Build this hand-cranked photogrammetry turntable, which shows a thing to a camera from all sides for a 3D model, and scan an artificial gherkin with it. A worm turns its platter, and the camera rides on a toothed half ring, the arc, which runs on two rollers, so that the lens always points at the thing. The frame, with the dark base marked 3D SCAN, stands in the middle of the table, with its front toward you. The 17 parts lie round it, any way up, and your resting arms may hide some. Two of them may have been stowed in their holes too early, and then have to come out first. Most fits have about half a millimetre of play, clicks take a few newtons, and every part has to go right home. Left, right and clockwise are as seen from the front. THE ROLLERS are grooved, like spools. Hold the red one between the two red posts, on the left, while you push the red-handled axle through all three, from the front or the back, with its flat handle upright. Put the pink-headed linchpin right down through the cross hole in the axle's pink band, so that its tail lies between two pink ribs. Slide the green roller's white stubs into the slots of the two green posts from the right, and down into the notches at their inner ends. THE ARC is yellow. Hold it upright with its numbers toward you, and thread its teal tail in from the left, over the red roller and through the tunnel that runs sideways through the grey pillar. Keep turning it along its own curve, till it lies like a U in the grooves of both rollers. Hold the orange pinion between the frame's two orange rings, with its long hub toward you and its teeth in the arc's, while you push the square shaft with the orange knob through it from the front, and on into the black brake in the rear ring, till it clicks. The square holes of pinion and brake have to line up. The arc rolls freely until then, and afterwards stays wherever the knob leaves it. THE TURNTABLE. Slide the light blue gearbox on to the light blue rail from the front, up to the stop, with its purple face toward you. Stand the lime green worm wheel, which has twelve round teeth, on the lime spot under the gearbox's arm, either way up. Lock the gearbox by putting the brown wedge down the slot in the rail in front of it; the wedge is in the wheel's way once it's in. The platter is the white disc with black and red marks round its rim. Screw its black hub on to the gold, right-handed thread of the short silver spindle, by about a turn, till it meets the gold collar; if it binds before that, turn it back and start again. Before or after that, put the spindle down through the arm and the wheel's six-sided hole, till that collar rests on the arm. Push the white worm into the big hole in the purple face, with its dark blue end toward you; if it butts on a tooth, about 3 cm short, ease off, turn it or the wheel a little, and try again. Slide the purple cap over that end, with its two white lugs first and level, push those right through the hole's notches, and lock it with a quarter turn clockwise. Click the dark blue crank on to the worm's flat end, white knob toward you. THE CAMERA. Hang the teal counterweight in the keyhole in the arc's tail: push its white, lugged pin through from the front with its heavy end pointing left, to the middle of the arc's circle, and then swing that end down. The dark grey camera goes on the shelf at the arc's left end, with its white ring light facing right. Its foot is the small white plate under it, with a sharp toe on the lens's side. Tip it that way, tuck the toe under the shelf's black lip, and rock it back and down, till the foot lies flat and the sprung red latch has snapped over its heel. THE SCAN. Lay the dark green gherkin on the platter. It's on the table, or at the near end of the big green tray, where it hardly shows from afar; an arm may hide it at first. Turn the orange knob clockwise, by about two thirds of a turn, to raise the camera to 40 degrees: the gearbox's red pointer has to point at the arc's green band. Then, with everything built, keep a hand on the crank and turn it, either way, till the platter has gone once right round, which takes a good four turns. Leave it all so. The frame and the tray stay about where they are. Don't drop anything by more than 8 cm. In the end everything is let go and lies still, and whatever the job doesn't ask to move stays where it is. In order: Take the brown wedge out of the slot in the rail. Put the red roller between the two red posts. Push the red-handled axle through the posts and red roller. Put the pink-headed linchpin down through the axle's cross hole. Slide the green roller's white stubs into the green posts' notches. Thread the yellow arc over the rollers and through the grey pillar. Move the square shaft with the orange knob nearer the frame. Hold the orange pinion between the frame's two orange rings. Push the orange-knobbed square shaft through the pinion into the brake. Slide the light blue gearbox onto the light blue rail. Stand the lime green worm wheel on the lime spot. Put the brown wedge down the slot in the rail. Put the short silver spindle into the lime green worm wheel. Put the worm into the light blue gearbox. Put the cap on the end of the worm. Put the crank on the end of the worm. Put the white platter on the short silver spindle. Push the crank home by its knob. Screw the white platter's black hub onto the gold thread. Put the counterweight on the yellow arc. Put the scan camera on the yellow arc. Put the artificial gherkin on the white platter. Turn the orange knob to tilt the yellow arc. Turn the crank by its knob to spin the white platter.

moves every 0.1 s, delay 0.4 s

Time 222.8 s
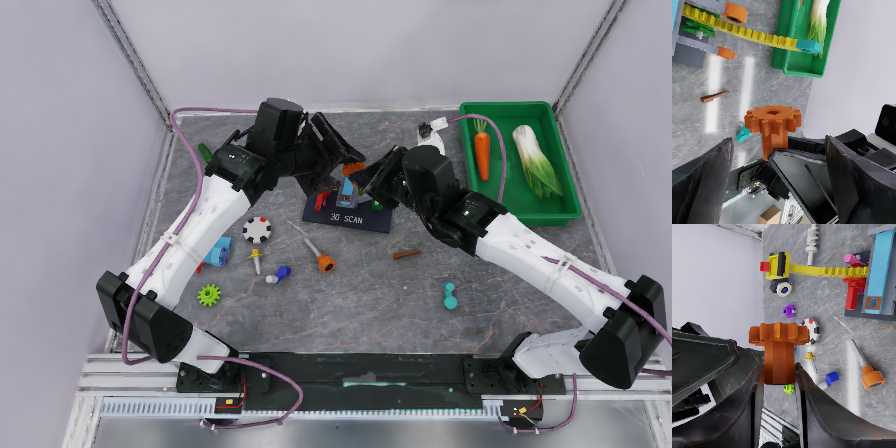C561 R504666368448538577559581500022 L501664372560560554561423517071

L502512506
L500511504
L499510503498499502500
L499511503498499503500
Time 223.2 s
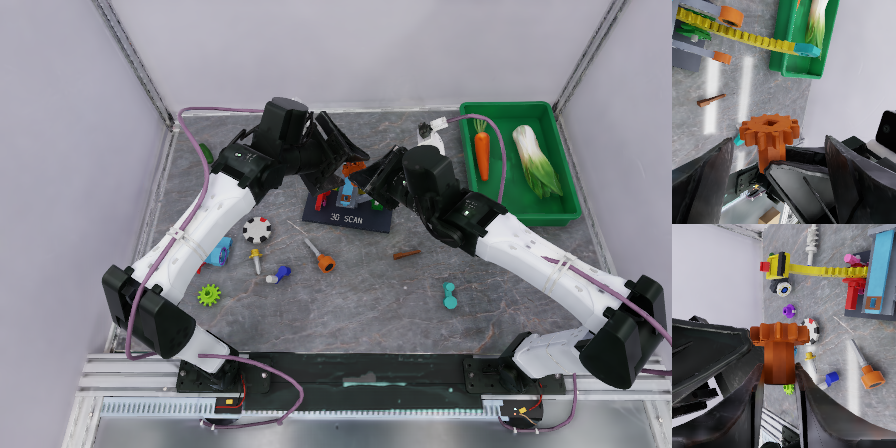C561 R504666368448538577559581500022 L503665373560559554561422517071

L499511503498499503500
L499510502498499502500
L499507501
L498504500
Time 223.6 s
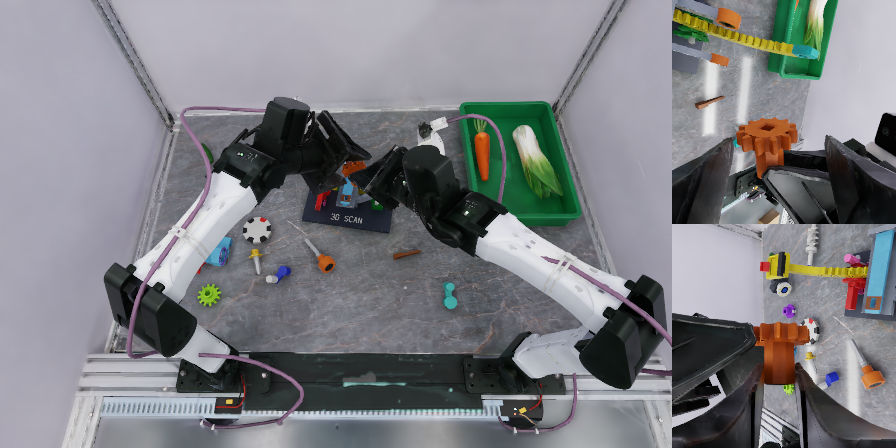C561 R504666368448538577559581500022 L503665374560559554561422516071

L499502500
hold
L499501500500500501460
L499500500500500500460
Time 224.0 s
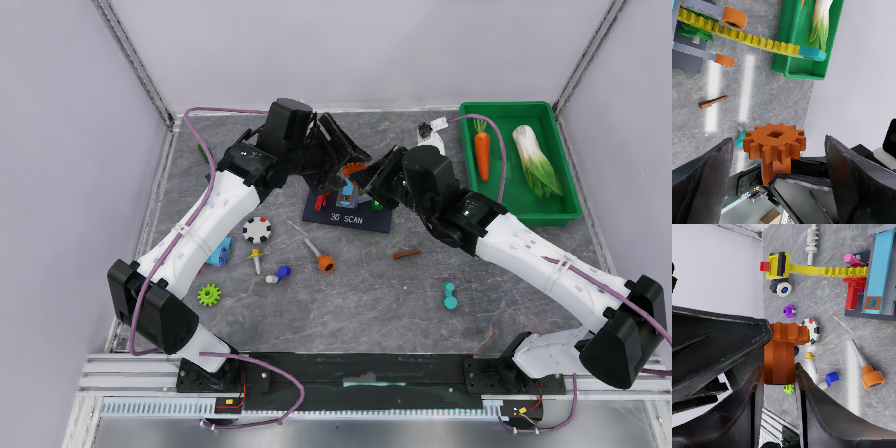C561 R504666368448538577559581500022 L503667374560560553562423518071

L499500500500500500471
L500499500500500500486
L500499500500500500486
L500499500500500500486
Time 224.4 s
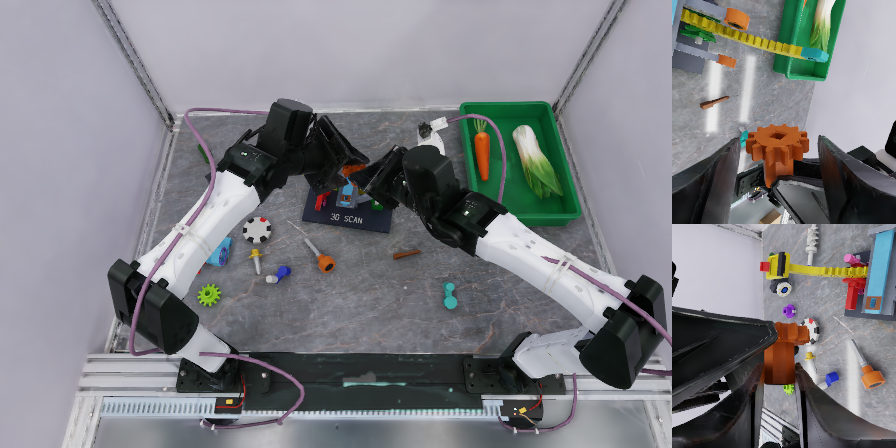C561 R504666369448538577559581500022 L503668374559561553562424518045

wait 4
R500500500500500500514
R500499500501500500514
R500500500501500500512
hold
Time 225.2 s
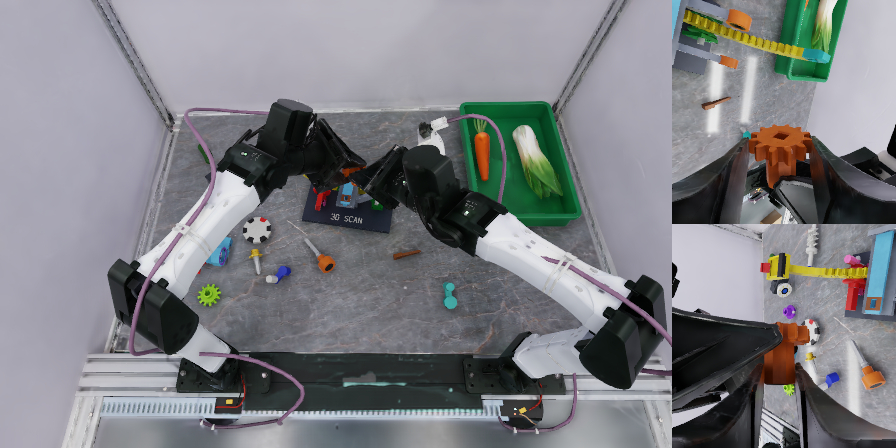C561 R504666369448538577559581500022 L503668374559561553562424518045

hold
hold
hold
hold
